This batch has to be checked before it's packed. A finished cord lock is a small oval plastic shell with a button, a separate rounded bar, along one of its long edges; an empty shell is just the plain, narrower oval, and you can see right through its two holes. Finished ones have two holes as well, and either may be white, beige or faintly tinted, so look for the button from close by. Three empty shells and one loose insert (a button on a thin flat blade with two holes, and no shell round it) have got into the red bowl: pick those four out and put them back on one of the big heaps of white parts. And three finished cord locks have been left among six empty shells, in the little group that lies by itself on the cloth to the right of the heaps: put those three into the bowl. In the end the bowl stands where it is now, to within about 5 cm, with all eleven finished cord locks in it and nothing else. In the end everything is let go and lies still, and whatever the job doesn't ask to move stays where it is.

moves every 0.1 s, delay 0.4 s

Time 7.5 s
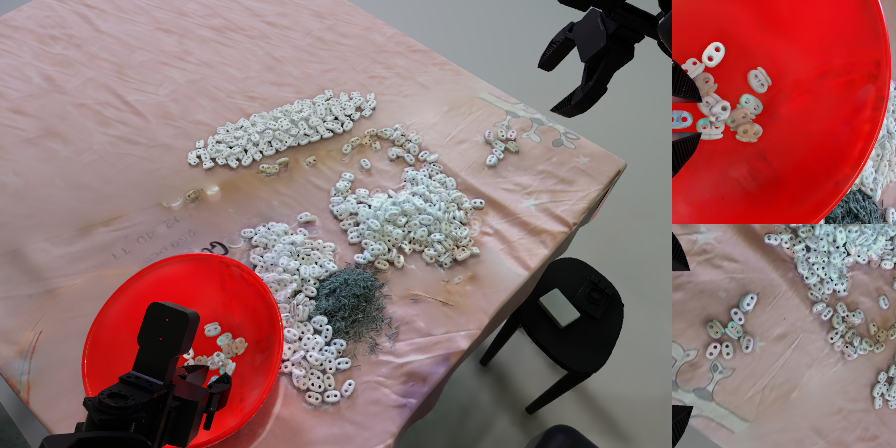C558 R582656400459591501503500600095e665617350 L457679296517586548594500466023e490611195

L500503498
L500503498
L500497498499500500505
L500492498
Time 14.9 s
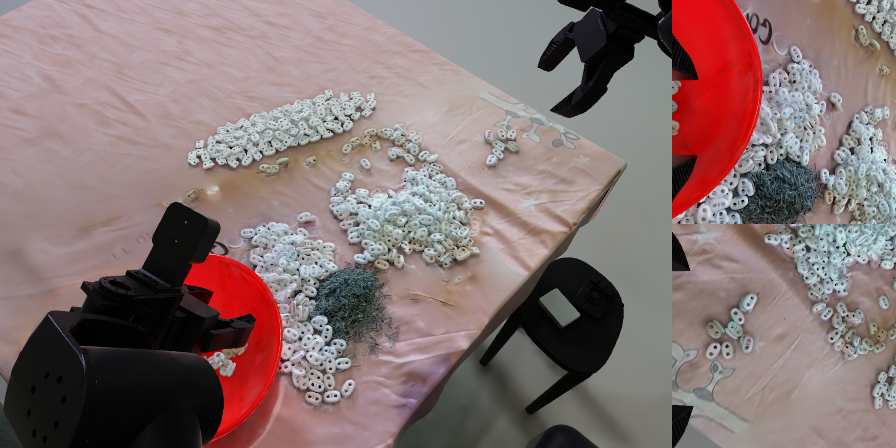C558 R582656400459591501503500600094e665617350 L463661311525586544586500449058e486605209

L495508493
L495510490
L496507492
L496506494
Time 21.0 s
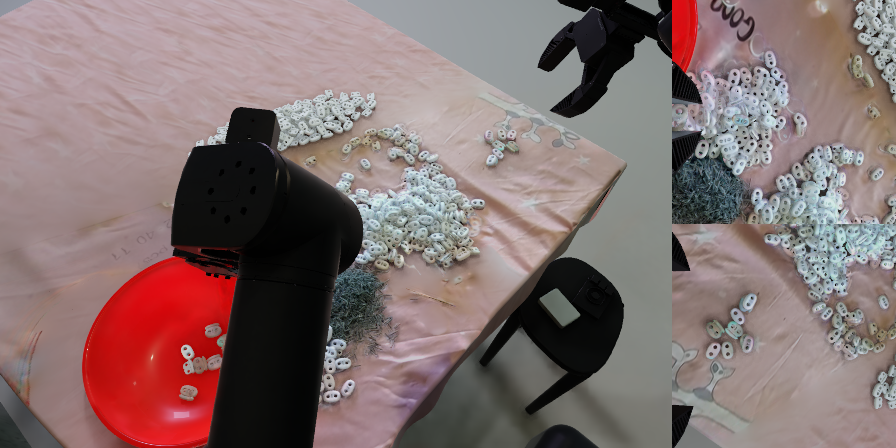C558 R582656400459591501503500600094e665617350 L480657332508594532599497485021e492603241

L501511504499496500500
L503511502499498499500
L502511503499497500500
L502512502499497500500
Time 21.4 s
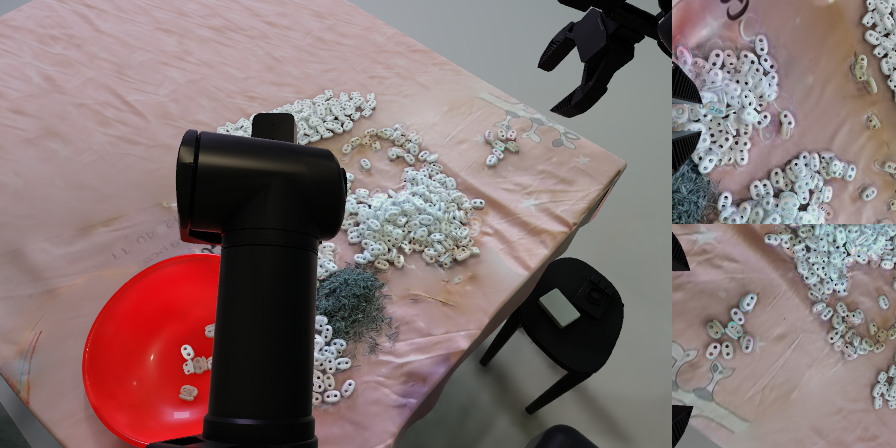C558 R582656400459591501503500600094e665617350 L482664337502595532600498498021e495601246

L503511502500498499500e500498501
L502510502500497500500e498496500
L496508500499497501500
L499507501499498500500
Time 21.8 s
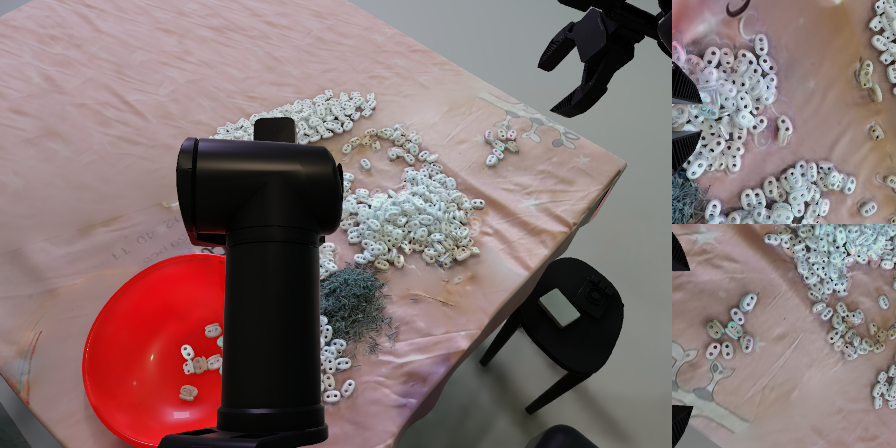C558 R582656400459591501503500600094e665617350 L483668338501595531600498501021e496603248

L501507502
L501505501500499500514
L500503500500499500512
L501502500500500500509e496492499
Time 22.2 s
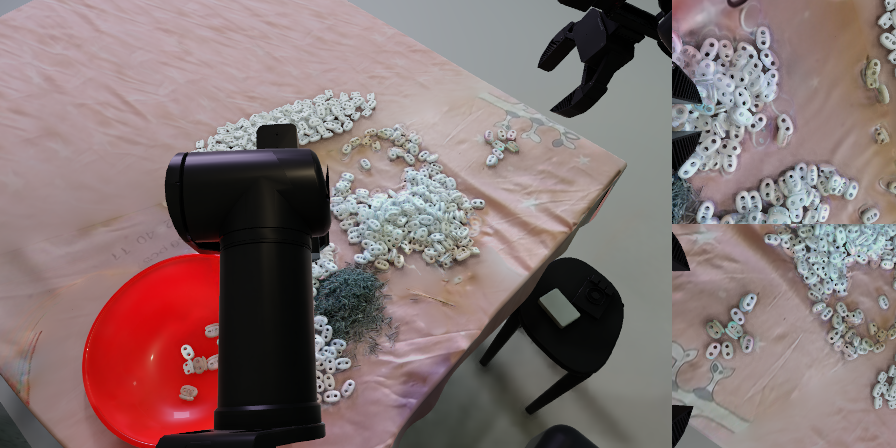C558 R582656400459591501503500600094e665617350 L484671339501595531600497505021e496602249

Le496491499
L493501497
L497501499
hold
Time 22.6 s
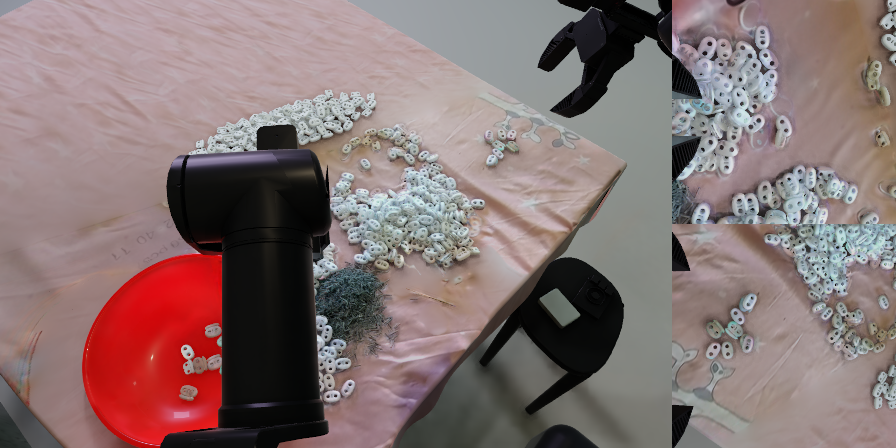C558 R582656400459591501503500600094e665617350 L486672340502595532600496505031e497602249

hold
hold
L498499500
hold
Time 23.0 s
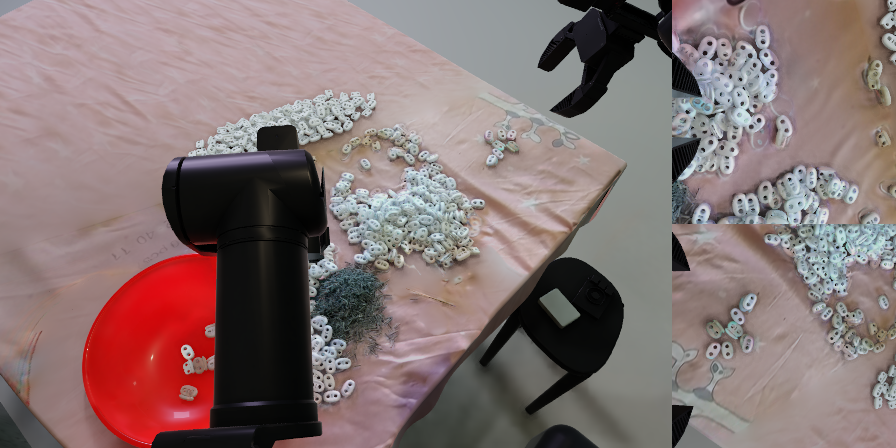C558 R582656400459591501503500600094e665617350 L484672339501595531600497505032e496601249

hold
hold
hold
hold
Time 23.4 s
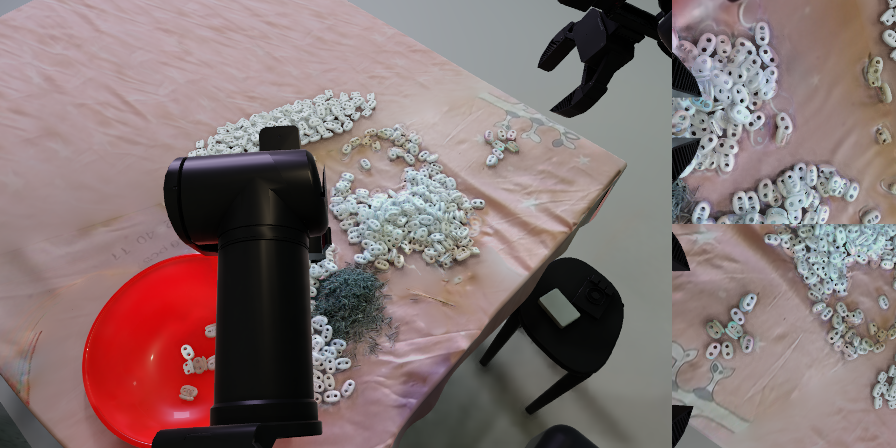C558 R582656400459591501503500600094e665617350 L484672339501595531600497505032e496601249

L496487497499496500500
L493475494499492500500
L493468496500490499500
L494470494500490499500
L485473489499490500526
L480477485499490500526
L477485481498490500520
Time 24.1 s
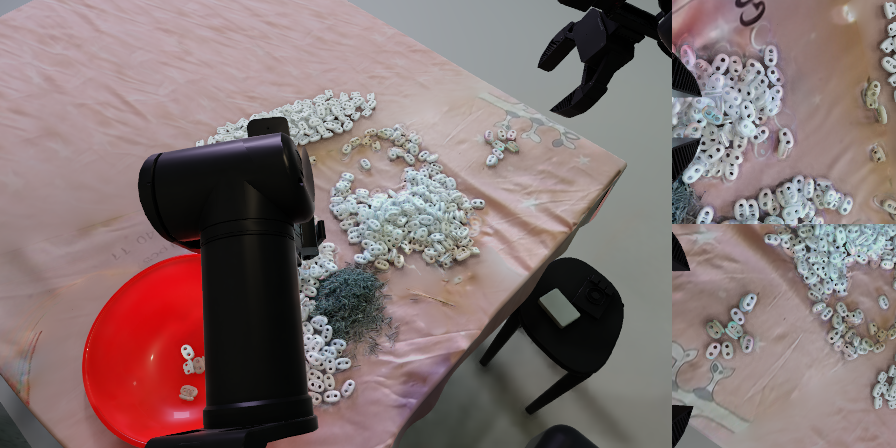C558 R582656400459591501503500600094e665617350 L482666337498595530599498513032e496599249

L475492479498490500508
L475497477499491500500
L476500478499492500500e488491478
L477505478499492500500e488490478
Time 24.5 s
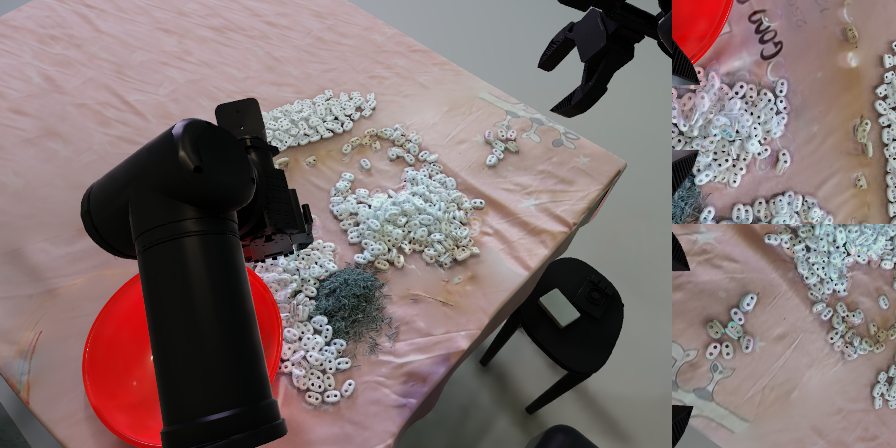C558 R582656400459591501503500600094e665617350 L475655331494596528596498529056e492594246

L474506477498492501500
L477512478498492500500
L479515480499493500500
L481520480499493500500e495501484
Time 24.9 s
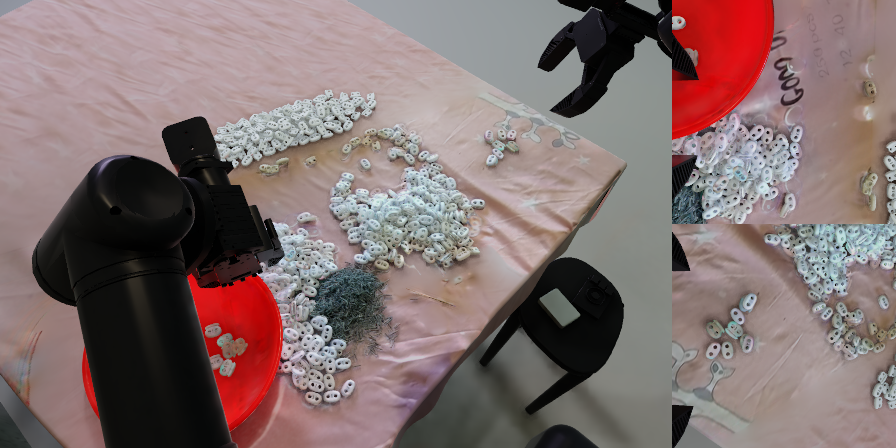C558 R582656400459591501503500600094e665617350 L466654324491596526592498540058e489592240

L483521482499493499500e495500485
L484520484499495500500
L486517487499495500500
L490516488499496500500
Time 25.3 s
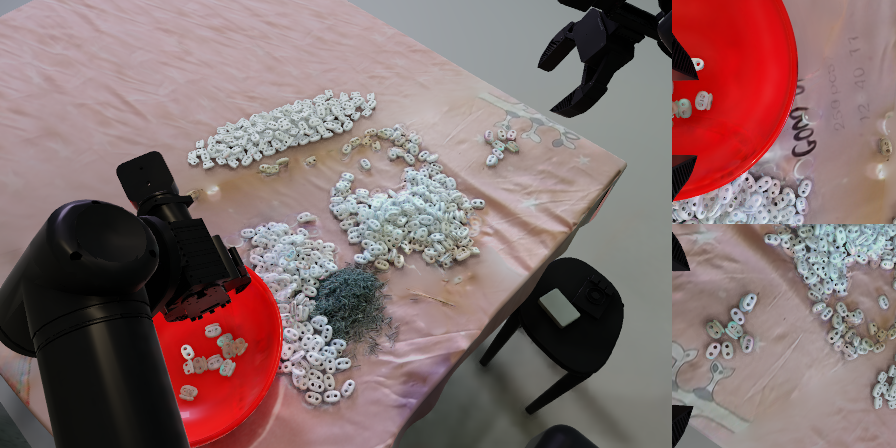C558 R582656400459591501503500600094e665617350 L456659315488597523587499550058e487592234

L496510494
L497508494499499499500
L497508496500498499500e498496497
L496508495e498496496
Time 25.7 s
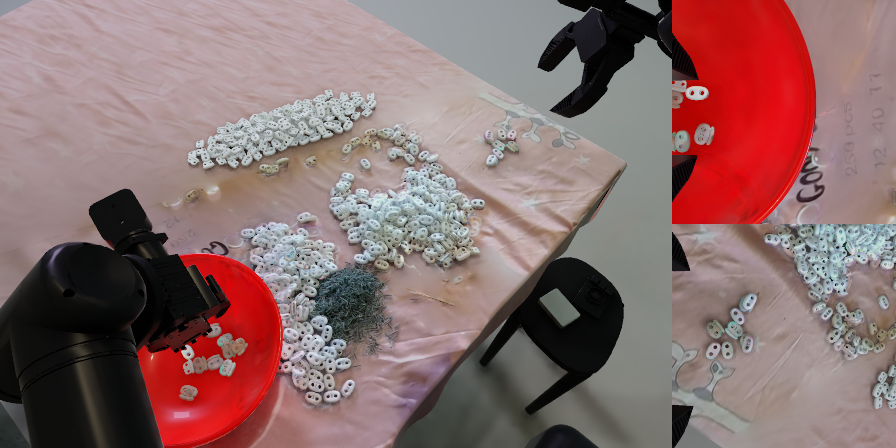C558 R582656400459591501503500600094e665617350 L449666309486597521582500558058e485593230

L495505494499499501500
L496504496
L497505497500499500500
L496506496500498500500
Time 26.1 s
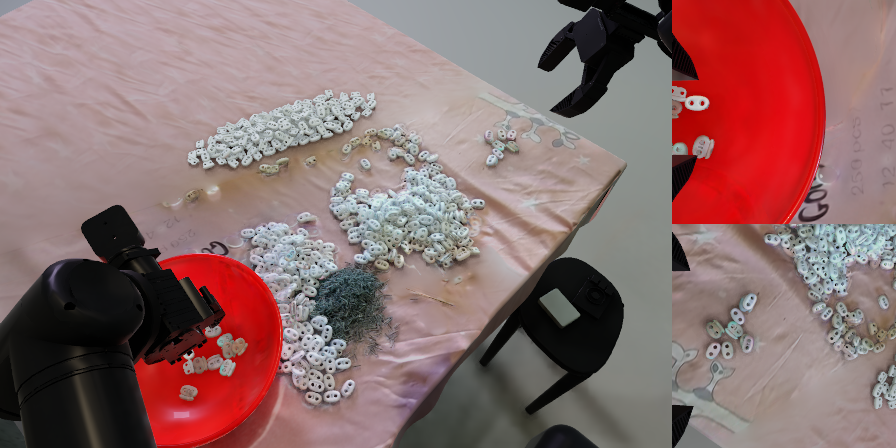C558 R582656400459591501503500600094e665617350 L447670306486597520580499560058e485593229

L498507496
L499505497
L501502499
hold
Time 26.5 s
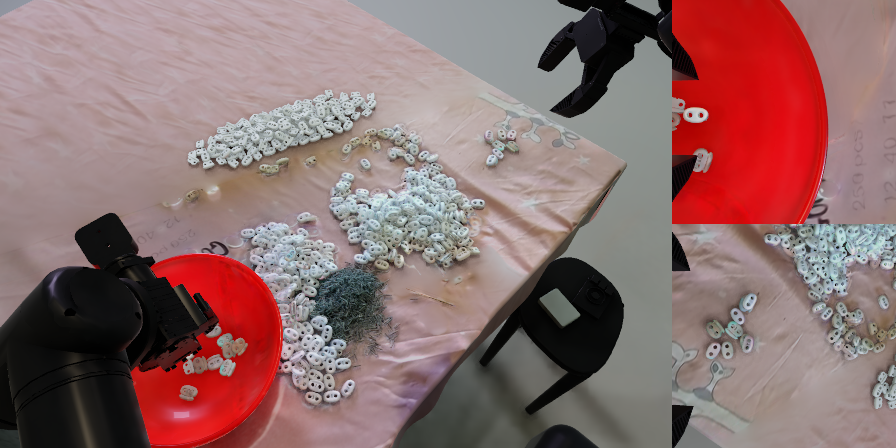C558 R582656400459591501503500600094e665617350 L446671305485597520579500561058e485593228

hold
hold
hold
hold
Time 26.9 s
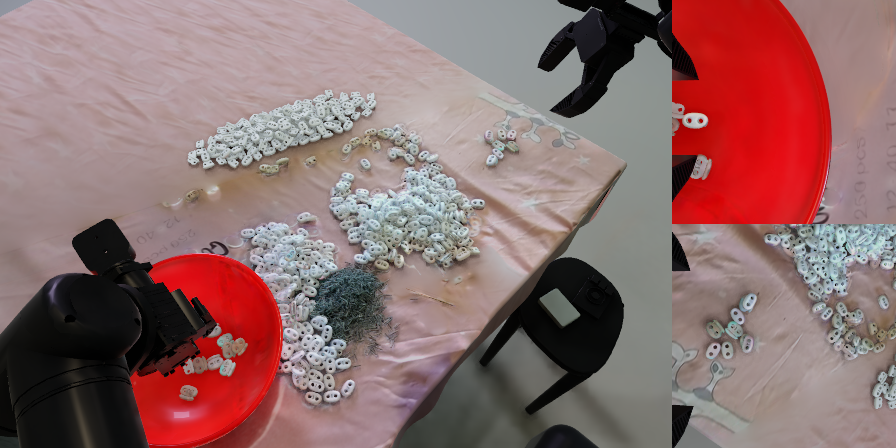C558 R582656400459591501503500600094e665617350 L445672305485597519579500562058e485593227

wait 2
L500505502500500500465
L499509504500500500465
L499511505500500499473
L499511505500500500489
L499511503
L501512501
L500510500
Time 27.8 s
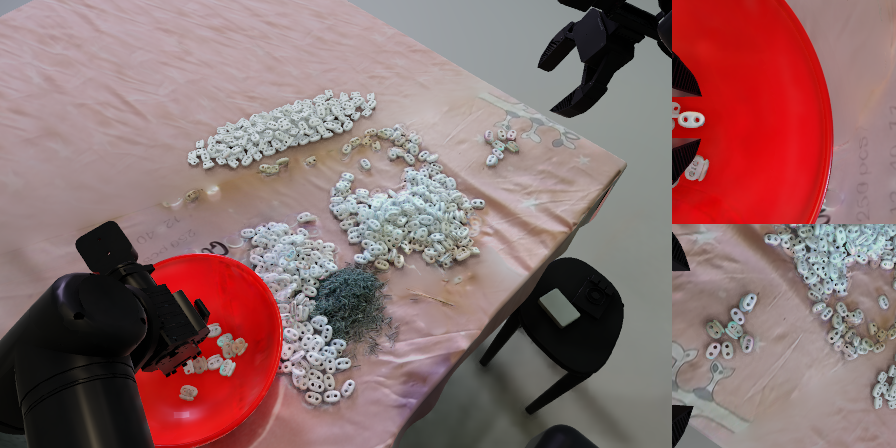C558 R582656400459591501503500600094e665617350 L445675306486597519579499561026e485594229

L500509501
L501505501
L501502500
L501501500500500499486
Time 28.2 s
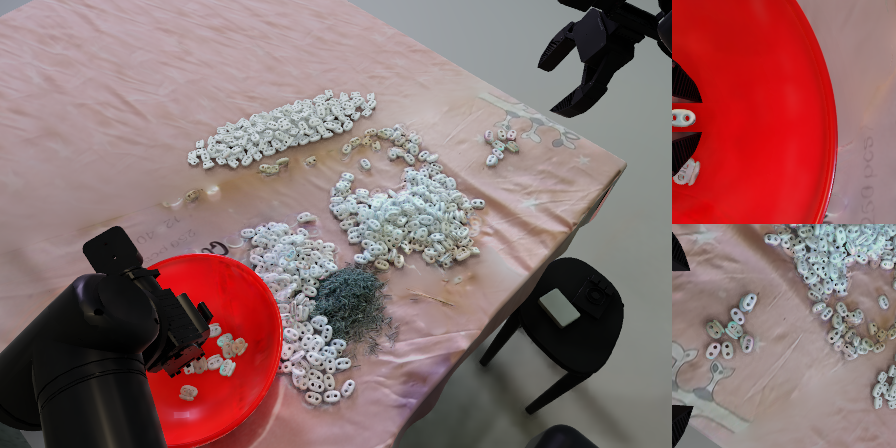C558 R582656400459591501503500600094e665617350 L445679306485597519579500562023e486595230

L501501500500500499486
L499501499499500500490
L498502498
L499502498
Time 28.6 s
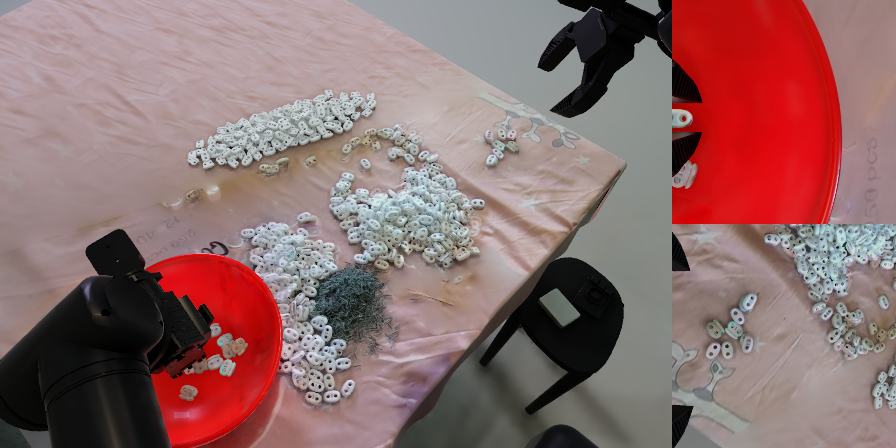C558 R582656400459591501503500600094e665617350 L445680306485597520579499562019e486596231

L499502498
L499497498499500500505
L499492499
L500479501
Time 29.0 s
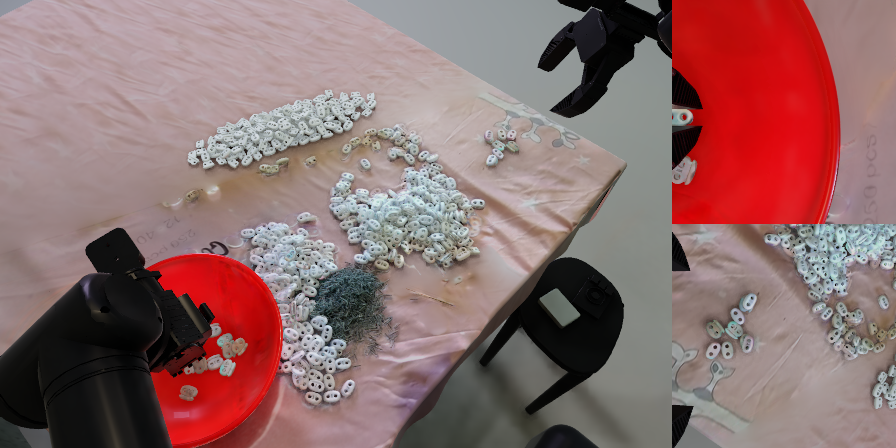C558 R582656400459591501503500600094e665617350 L445680307486597520579499562013e486595231

L500468504
L499477505
L499490504
L501497503
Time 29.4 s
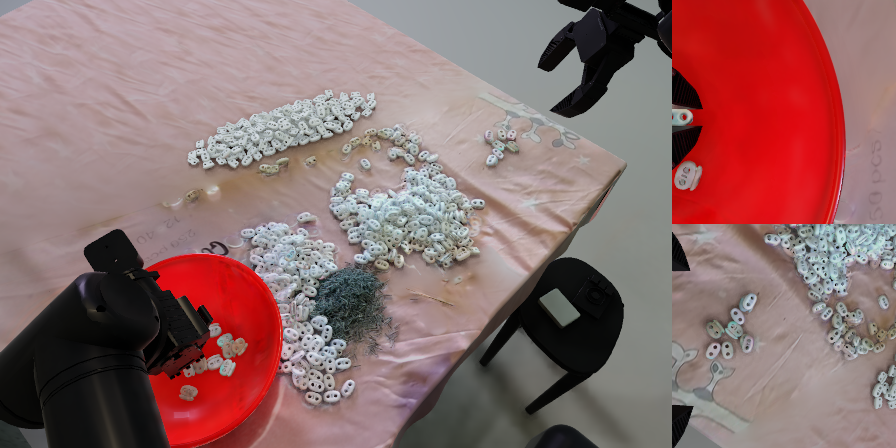C558 R582656400459591501503500600094e665617350 L445677305486598517579501562013e486594231

L501497503
L501497503
L501497503
L501497502
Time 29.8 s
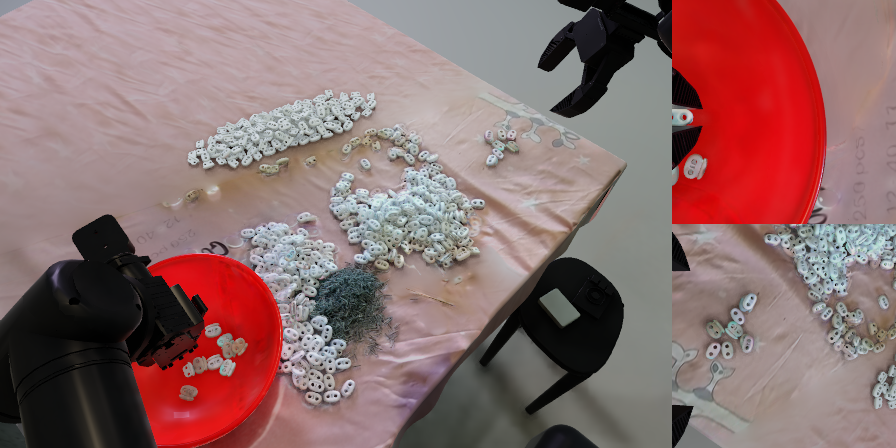C558 R582656400459591501503500600094e665617350 L445672306485597518579500562013e486592231

L501498502
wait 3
L506490509500505501500
L513480517500510501500
L518474525501513500500
L517475523501514500500
L517477523500514500500
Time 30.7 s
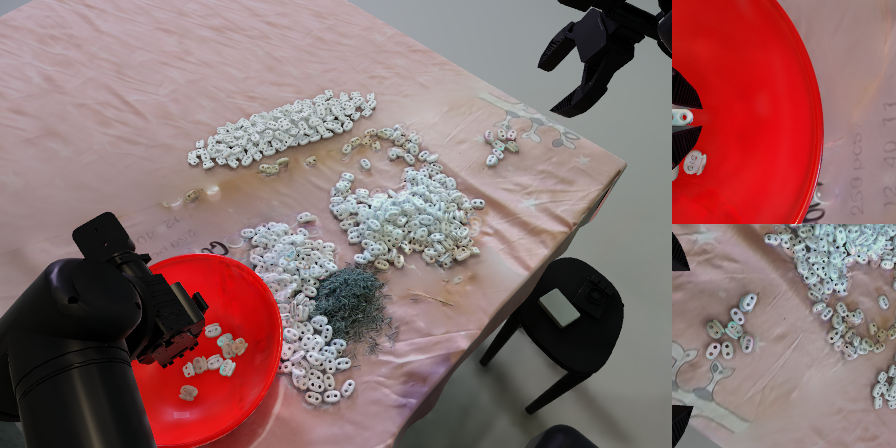C558 R582656400459591501503500600094e665617350 L445670307486597518580501560013e486591232

L517478524500513501500
L519482526500514501500
L520486525500515500500e509476520
L523492527499515500500e511478522
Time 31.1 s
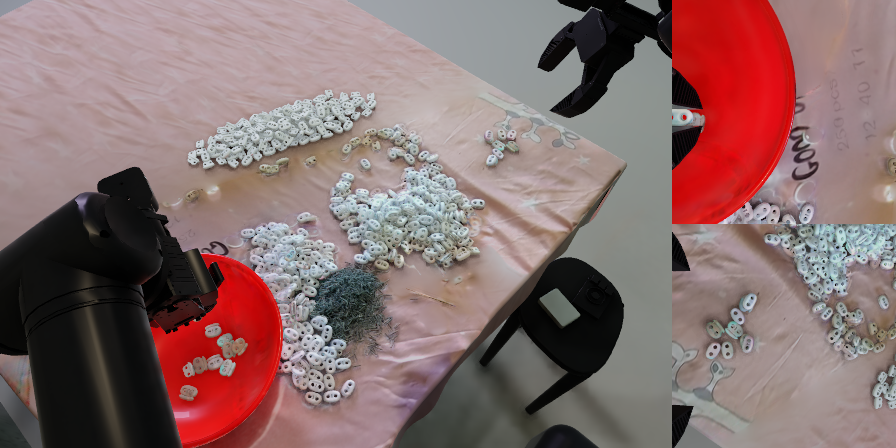C558 R582656400459591501503500600094e665617350 L452662315490597522589499545013e487585237

L518495526499515502500
L520501527500515501500
L520503527500515501500
L520511525499516501500
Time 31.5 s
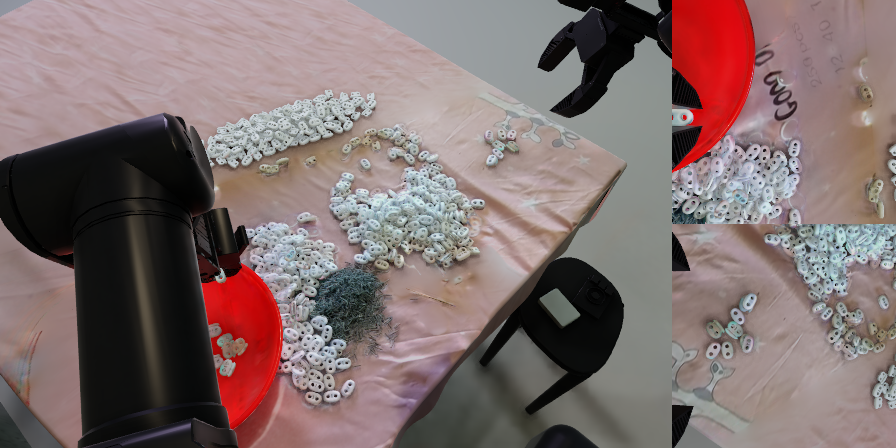C558 R582656400459591501503500600094e665617350 L461655326495597524597498526013e490578245

L518517523499518501500
L514524515499516501500
L509525509499513501500
L507524505499510500500
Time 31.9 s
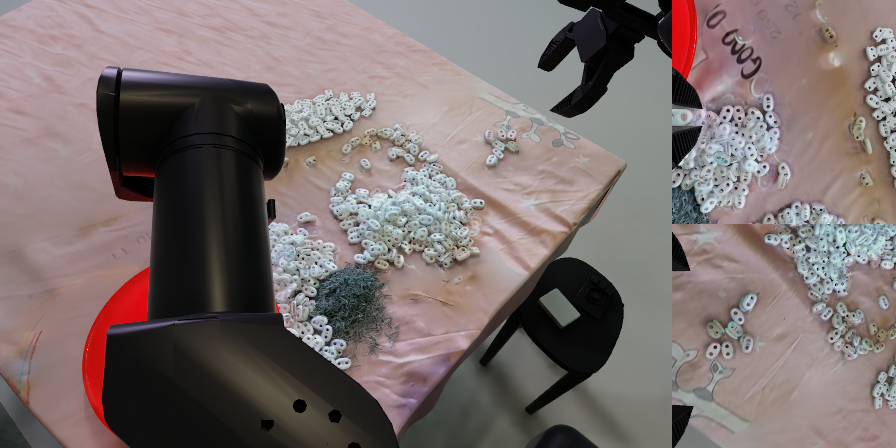C558 R582656400459591501503500600094e665617350 L470656339501597525600499500013e496575255

L504514502499506500500
L503512501499505500500
L503512503500505500500
L505514502500505499500
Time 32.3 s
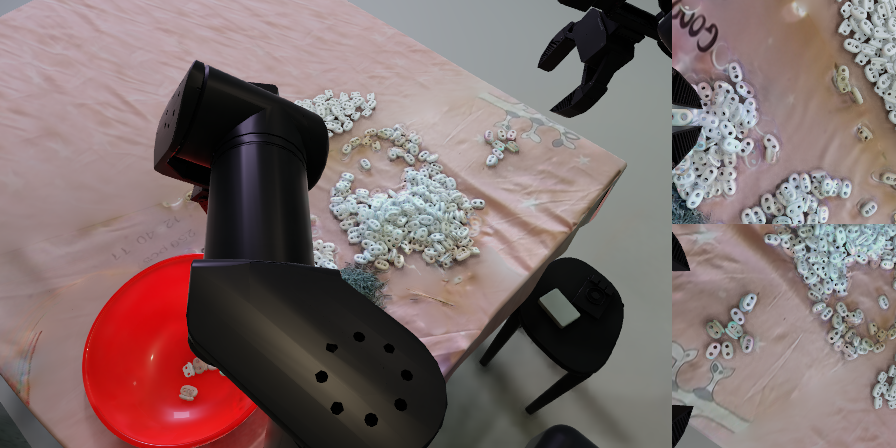C558 R582656400459591501503500600094e665617350 L474663344504597524598500482013e500577259

L504511501500504500500
L503510501499504500500
L504509501499504500500e502511502
L503510501500503500500e501512501
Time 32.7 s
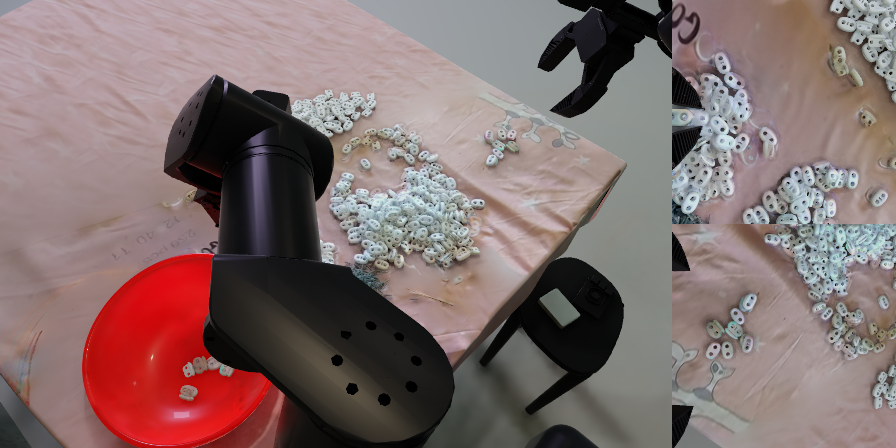C558 R582656400459591501503500600094e665617350 L476668346507597524596500473013e501580261

L506510502500503498500
L503506500500502499514
L501503499500501500512
L501502499500500500509
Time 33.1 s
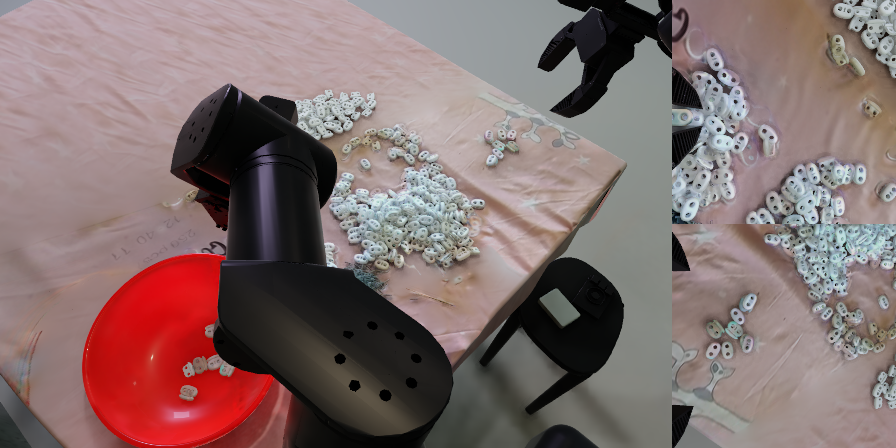C558 R582656400459591501503500600094e665617350 L476671347507597523595501469013e502582262

L502502500
L502501499
L502502499
hold
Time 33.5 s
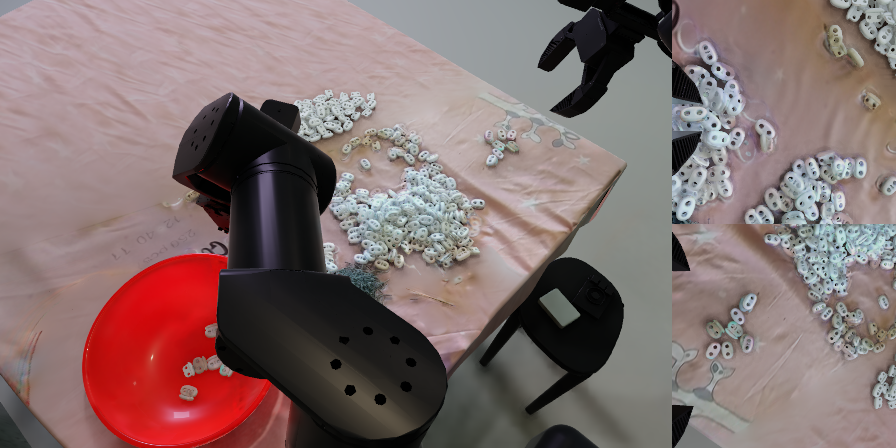C558 R582656400459591501503500600094e665617350 L477672347508597523594500467022e502584261

hold
hold
hold
L497487495500507500500
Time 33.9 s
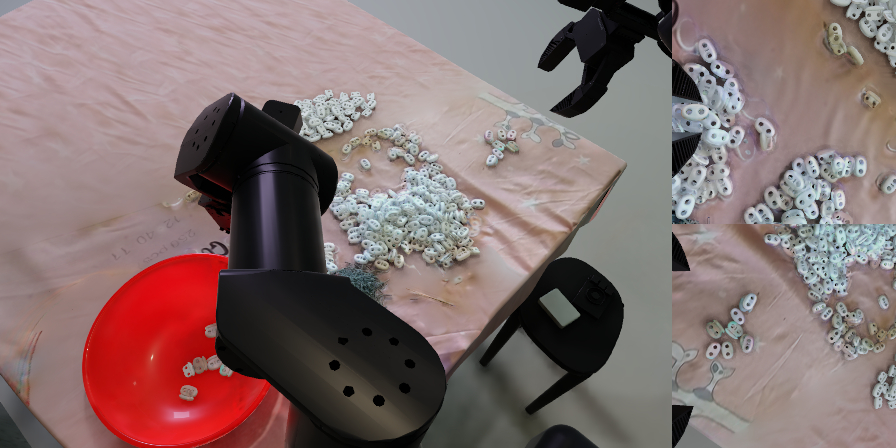C558 R582656400459591501503500600094e665617350 L477672347508597523594500467024e501584261

L495475491500513500500
L490467488500515501500
L493467488500516500500
L489472483500517501534
L486476478500518501534
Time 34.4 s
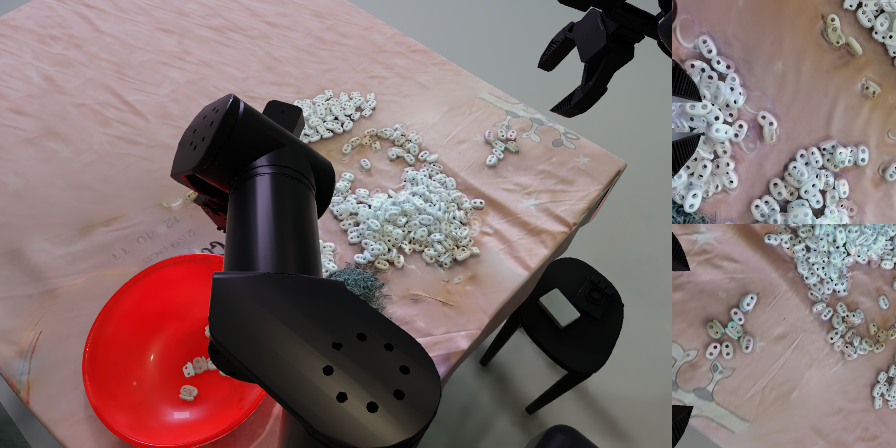C558 R582656400459591501503500600094e665617350 L477668345510597522591500459024e499581258

L484485473500516501526
L482491472500515501510e486500474
L483497470499514500500e487505476
L485501472500513499500
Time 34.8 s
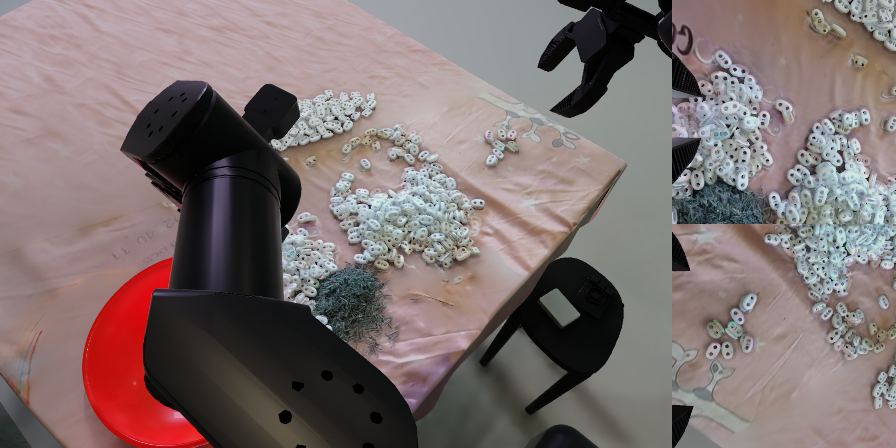C558 R582656400459591501503500600094e665617350 L473657338516597519578500437048e493574250

L485505472500514499500
L483508471499514500500
L482513471499512500500
L484516473500511500500
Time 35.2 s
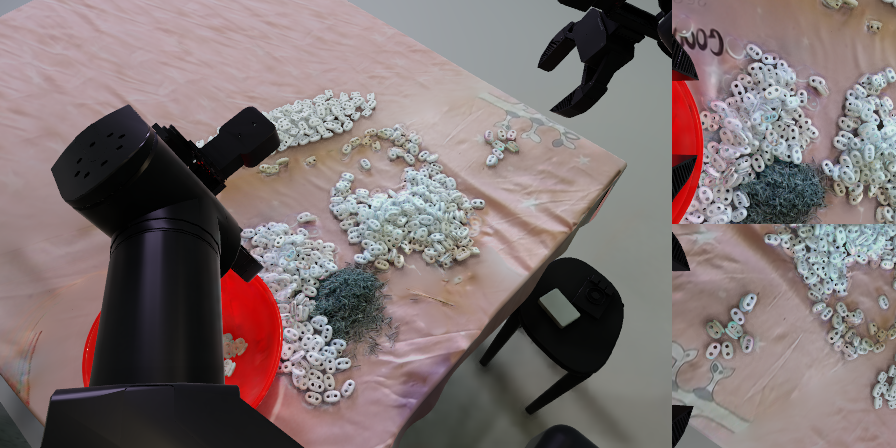C558 R582656400459591501503500600094e665617350 L466654327519597516562501422058e488574241

L484520473499510500500
L485521474499510500500
L491513485499505500500
L492512486499504500500
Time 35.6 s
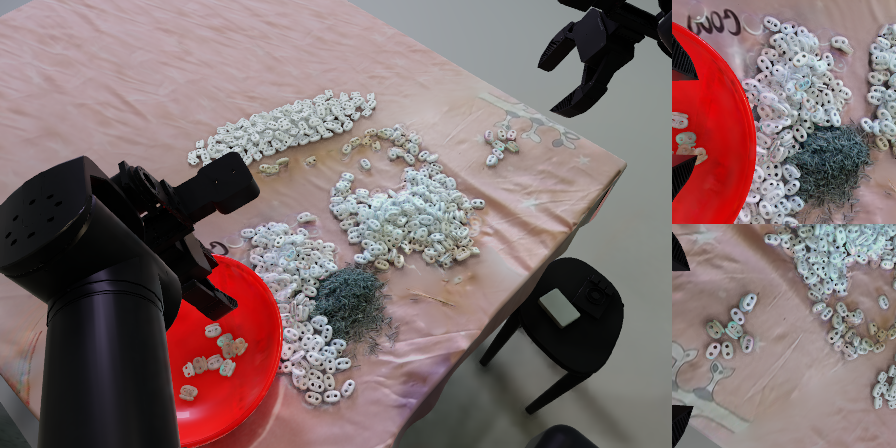C558 R582656400459591501503500600094e665617350 L459658316521597512546501411058e486577236

L492512486500507500500
L491515484499506500500
L495509492500503500500
L497506494500503500500
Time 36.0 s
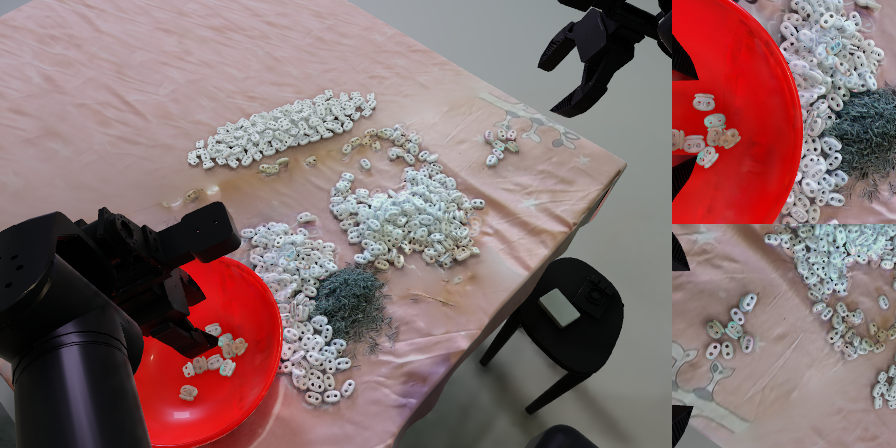C558 R582656400459591501503500600094e665617350 L455664309522597509536501407058e486582235

L496506493500504500500
L496507493499503500500
L497506494499502500500
L498505495500503500500
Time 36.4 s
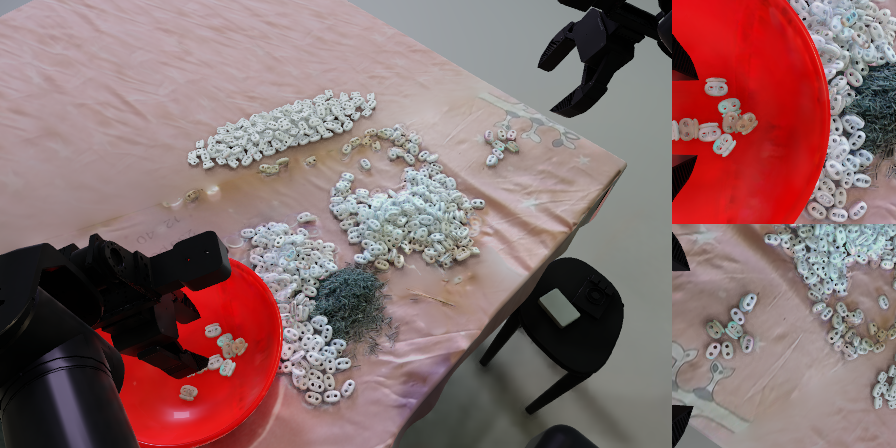C558 R582656400459591501503500600094e665617350 L452668304523597508530501404058e486586236

L497505495
L497505495500502500500
L498504496499502500500
L499503497
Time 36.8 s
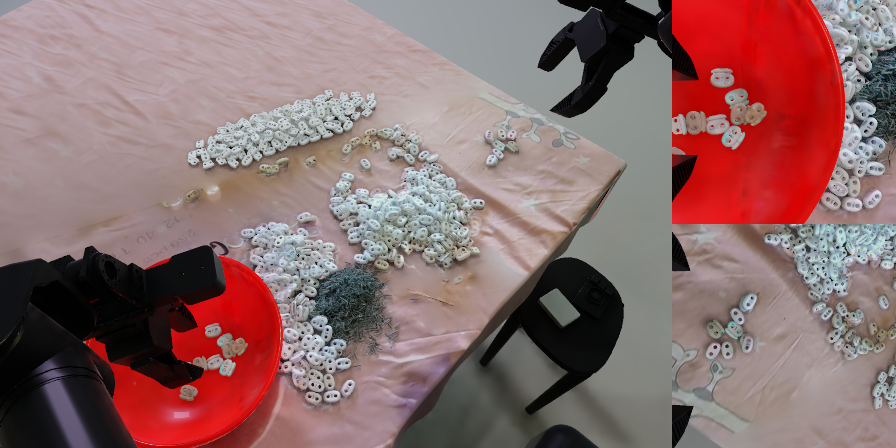C558 R582656400459591501503500600094e665617350 L451670301523597507525501403058e487589238

hold
hold
hold
L503504501500501500473
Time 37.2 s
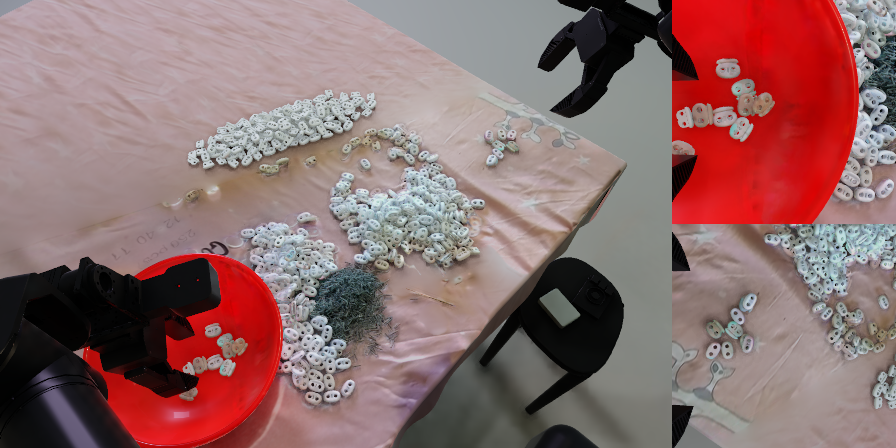C558 R582656400459591501503500600094e665617350 L450672300524597505523500403058e489592240

L505509502500501500473
L507512502500500500480
L507512502500500500493
L503510500
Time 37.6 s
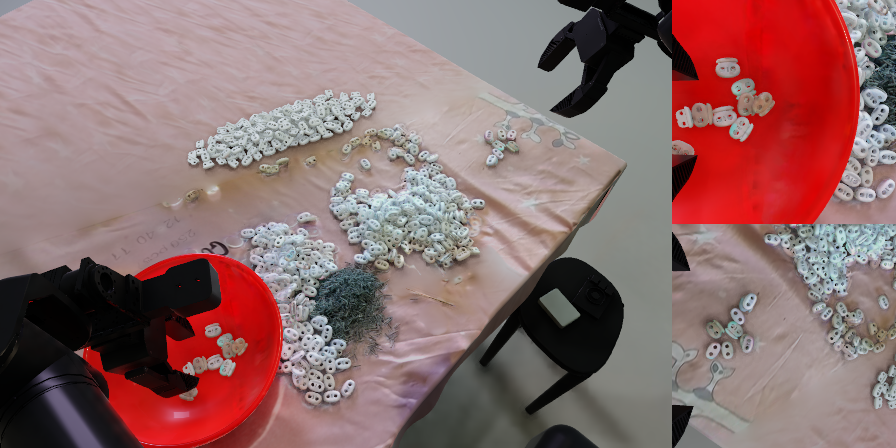C558 R582656400459591501503500600094e665617350 L450672300524597506523500403055e489592240

L500511500
L501511500
L501509499
L500504500
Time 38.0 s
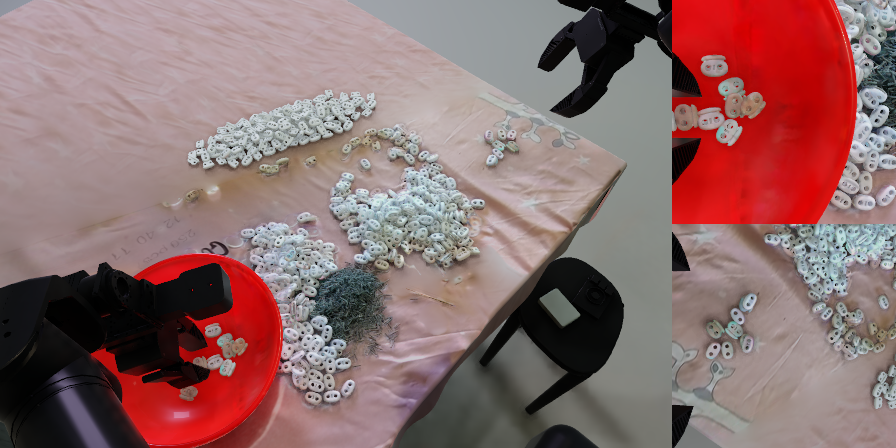C558 R582656400459591501503500600094e665617350 L452677301524597506523500403032e489594240

hold
L501501500500500500483
L501501500500500500483
L501501500500500500487e504504505
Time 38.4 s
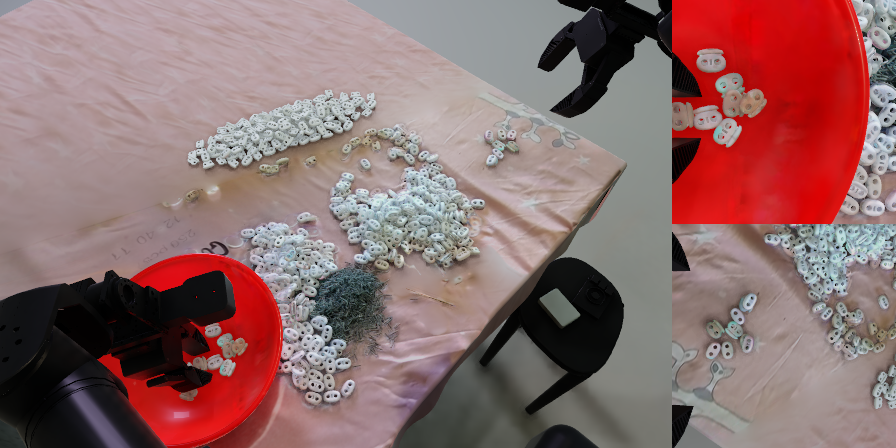C558 R582656400459591501503500600094e665617350 L452680300523597506523500403032e491596242

L501502500499500500494e505505506
L500502498498502501494e505506507
L500502499500500500494e503506503
L499500499500500500504
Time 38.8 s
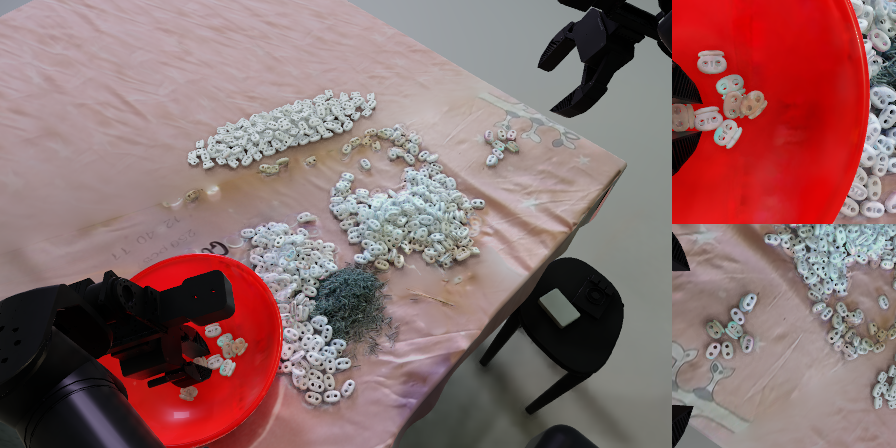C558 R582656400459591501503500600094e665617350 L452680301524597507524501403021e491596242

L497498498
L494495498
L491492499
L494484502
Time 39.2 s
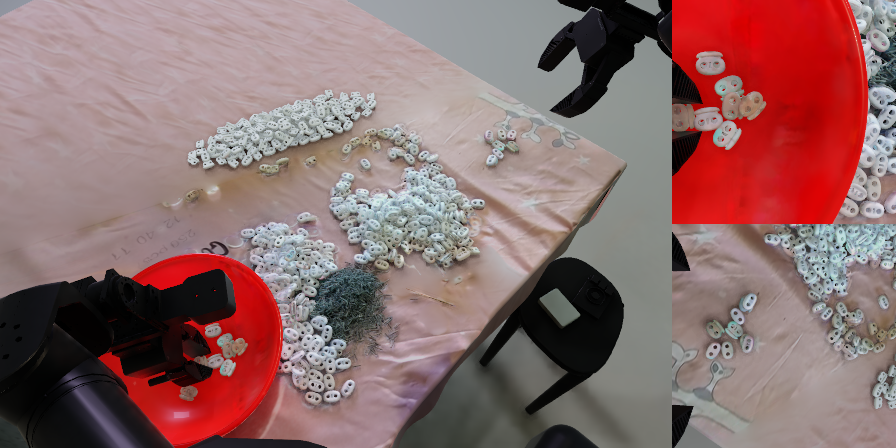C558 R582656400459591501503500600094e665617350 L452680301523597506523501403021e492597244

L497478503
L498482505
L498491504
L499496502
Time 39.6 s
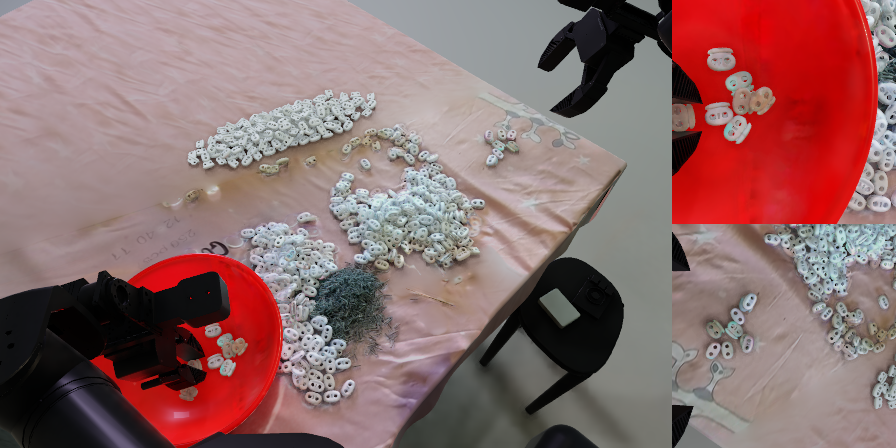C558 R582656400459591501503500600094e665617350 L450678299523597504523499403021e492597245

L498496502
L498495503
L499495503
L499497502
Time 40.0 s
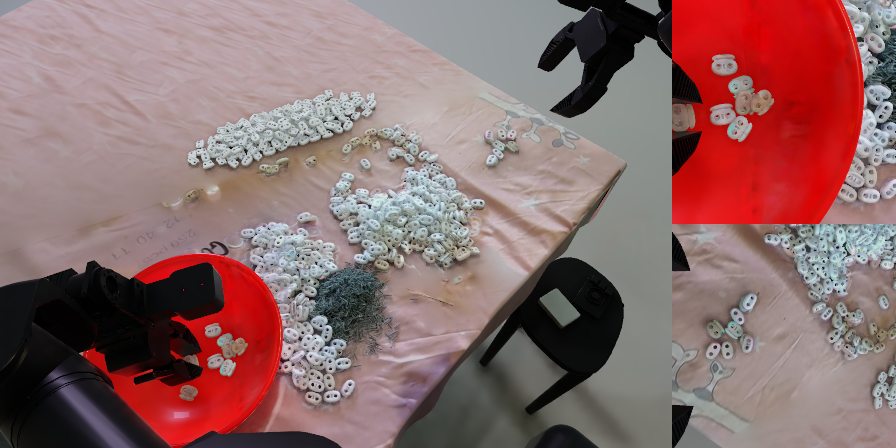C558 R582656400459591501503500600094e665617350 L450674300524597505522499402021e492596245

hold
hold
Le502503502
Le502504503
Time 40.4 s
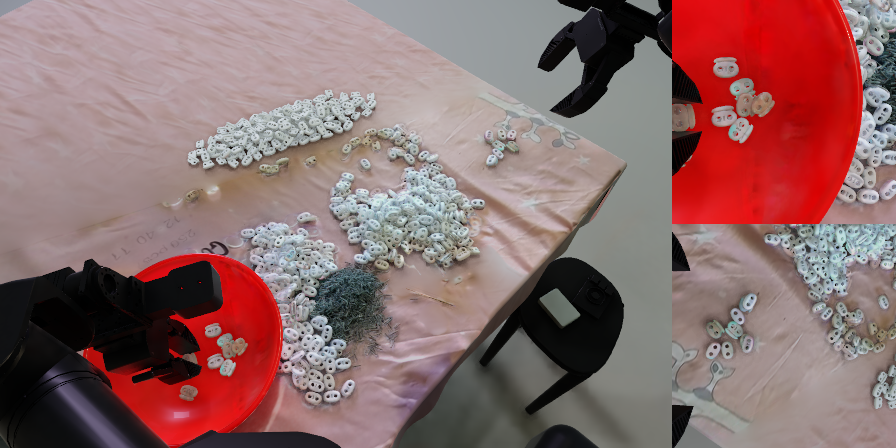C558 R582656400459591501503500600094e665617350 L450673300523597505522500403021e492595245

L496502494497501502500
L497501496
L499499502
L501499503
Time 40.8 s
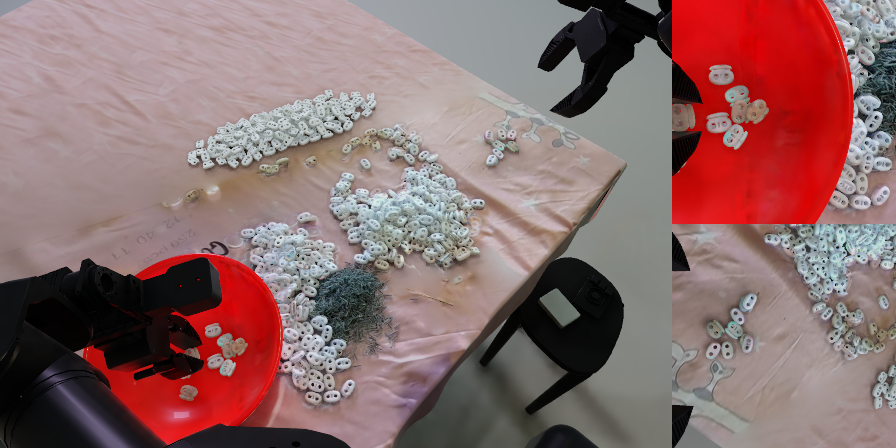C558 R582656400459591501503500600094e665617350 L450673301525597507523501403021e492595245

L500499502
hold
hold
hold
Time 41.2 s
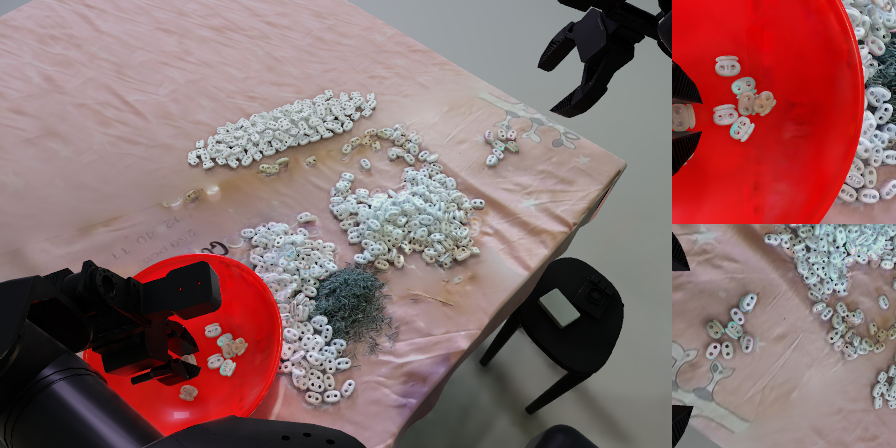C558 R582656400459591501503500600094e665617350 L450673300524597505523500403021e492595245

hold
hold
L503499499501497499500
L509500494501495498500
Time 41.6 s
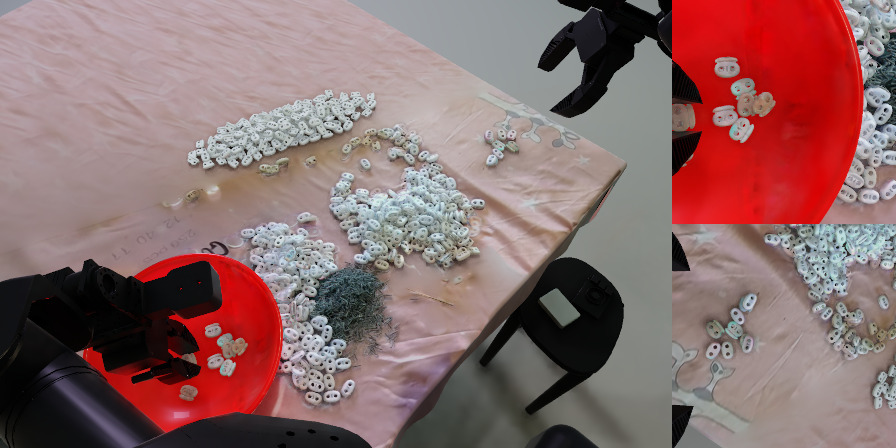C558 R582656400459591501503500600094e665617350 L450673300523597505523500403021e492595245

L515498486501491497500e474442455
L521497482501489496500e481451456
L522499484501489495500
L515506490501495497500
